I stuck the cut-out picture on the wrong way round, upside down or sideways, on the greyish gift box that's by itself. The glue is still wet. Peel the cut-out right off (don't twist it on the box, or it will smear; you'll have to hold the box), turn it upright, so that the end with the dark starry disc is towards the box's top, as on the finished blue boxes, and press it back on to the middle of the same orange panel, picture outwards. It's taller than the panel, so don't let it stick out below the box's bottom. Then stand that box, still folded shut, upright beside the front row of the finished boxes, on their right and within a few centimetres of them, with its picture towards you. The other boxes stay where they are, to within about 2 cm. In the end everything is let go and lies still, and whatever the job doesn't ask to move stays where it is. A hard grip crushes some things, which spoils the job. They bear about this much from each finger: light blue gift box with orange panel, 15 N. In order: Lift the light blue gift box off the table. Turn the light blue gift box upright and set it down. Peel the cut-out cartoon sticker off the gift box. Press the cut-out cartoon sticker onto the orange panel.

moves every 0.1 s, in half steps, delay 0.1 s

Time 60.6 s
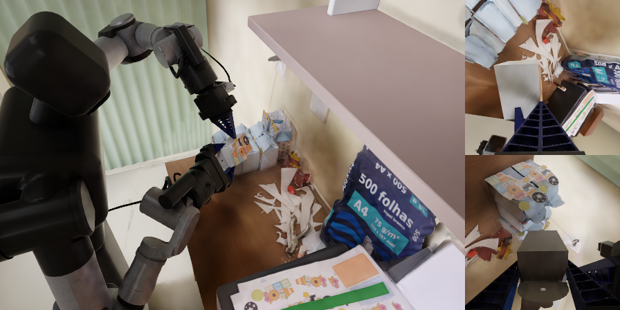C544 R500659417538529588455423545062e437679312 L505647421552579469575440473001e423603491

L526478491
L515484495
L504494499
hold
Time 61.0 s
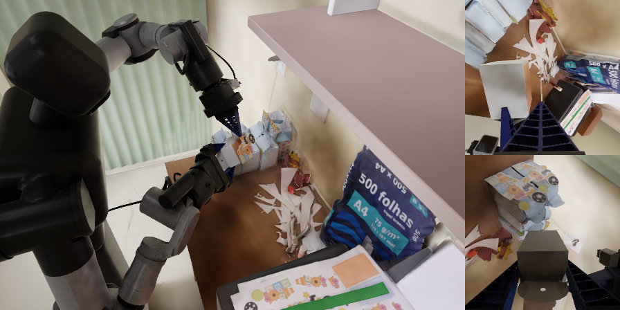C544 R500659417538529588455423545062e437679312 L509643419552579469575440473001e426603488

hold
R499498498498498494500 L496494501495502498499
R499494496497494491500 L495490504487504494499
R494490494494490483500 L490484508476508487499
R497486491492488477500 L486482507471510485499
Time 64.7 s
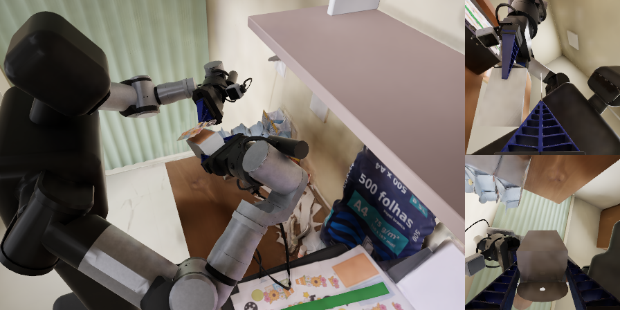C544 R488642406455554571428525436062e486638311 L480631419492485402453413517001e426648478

R494504500502480493500 L487502492514502486499
R494504500502482493500e511474513 L489502493515502488499e492474524
R493504498502482493500e511472507 L489502493516502490499e492470526
R496504499500486494500 L490504495514502493499
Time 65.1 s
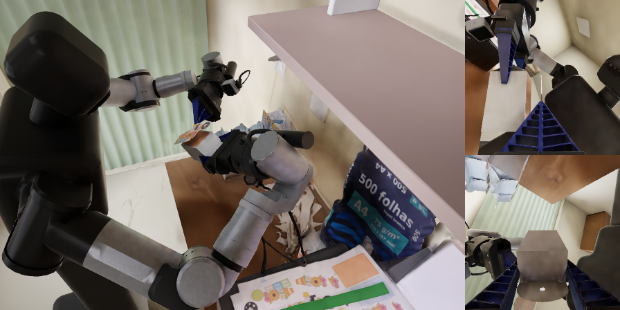C544 R486642406449555566438530427062e488635315 L478631417490494401446416510001e426645481

R494504500501486496500 L492504495512500491499
R494504500502486495500 L494504494512500493499
R496504499502488495500e507480502 L494504494512500493499
R496504499502488495500e506474500 L495504493512500493499
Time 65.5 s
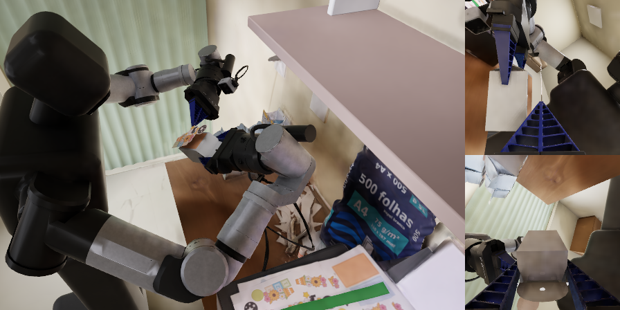C544 R485643406445557561448534422062e489633318 L476632416489504401442418503001e424642484

R497504499501490496500 L494504496512500493499e493474517
R497502499501492497500 L495504498509500497499e493474517
R495502498501490497500 L494504496509500497499
R493504498501488496500 L495504493511500496499
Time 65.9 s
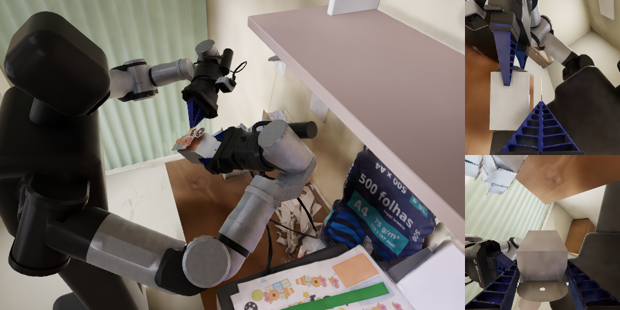C544 R484644406442557558455537419062e490629319 L475633415489513401439421496001e423638487

R494504500502488495500e506476504 L496504495513500495499
R496504499502488495500e506474500 L496506495511500494499
R499506498501490496500 L496506495511500494499
R496502499501490496500 L494506496511500496499e496478512
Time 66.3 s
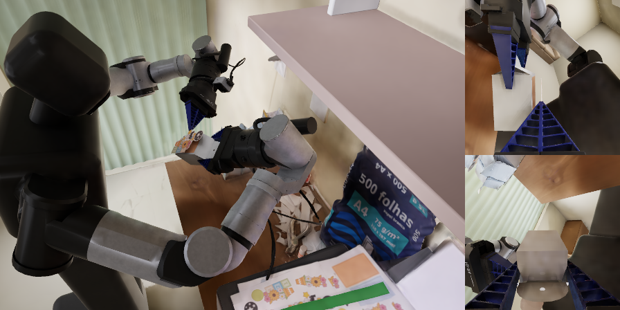C544 R483645406440559554463540416062e491626321 L474634414490520403437423491001e423636488

L497502497508500497499e497480510
hold
hold
hold
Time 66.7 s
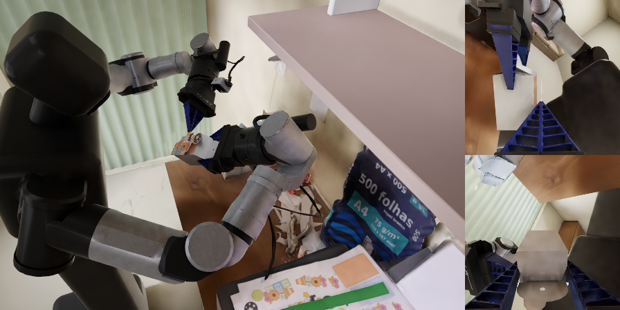C544 R482645406438559552468541415062e492625323 L474635413490526404435425487001e422633489

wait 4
L504502501497504499508
L510504503497506497500
L511506500
L507506502
L504506501
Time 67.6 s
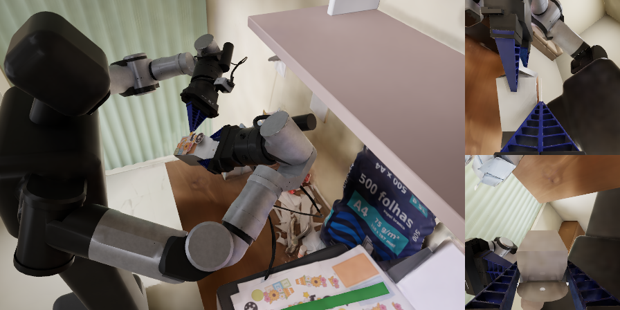C544 R482645406438560551468541414062e492625323 L475635414488524404434426489002e424633488

L504506501
L502504499500500500514e501490502
L500504500500500500510e499490504
L500502500502500499505
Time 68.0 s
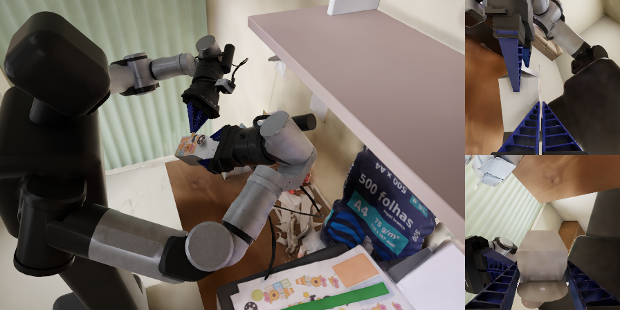C544 R482645406438560551468541414062e492625323 L476636414488524404434426489009e425633488

hold
hold
hold
L503498514500500500540
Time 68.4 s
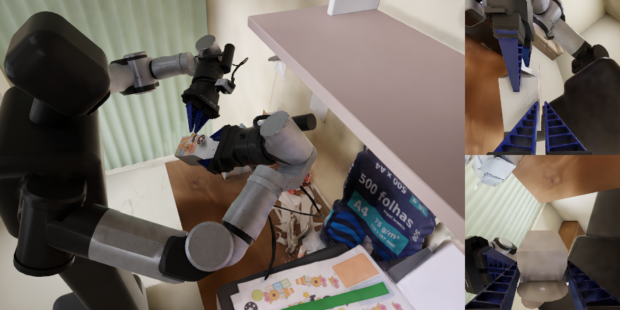C544 R482645406438560551468541414062e492625323 L476636414488525404433426489012e425632488

L505496526500500500540
L509502520500500500540
L514508510500500500533
L516518503500500500520
